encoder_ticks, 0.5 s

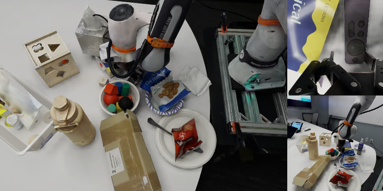R joints 9 24 -2 -139 5 164 -58, 478 53 25, 0 0 -100, -86 51 0, 66. Camera 384 514 776, 3 -46 -89, -100 -7 1
2150,2322,2027,463,2100,3917,1393,66

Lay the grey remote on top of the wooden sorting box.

2155,2326,2029,450,2101,3935,1399,66
